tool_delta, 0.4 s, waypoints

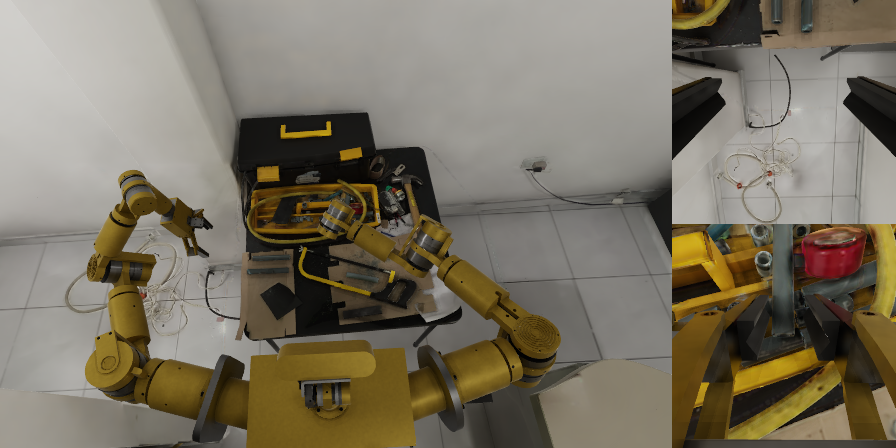R 12 1315 706, 13 82 55, 98 -1 -22, 29. L -439 1164 538, 21 98 1, 3 0 -100, 90. Camera 1358, -1 89 46, 100 1 0

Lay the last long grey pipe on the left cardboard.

R498500501500500499479 L502500501500500500501
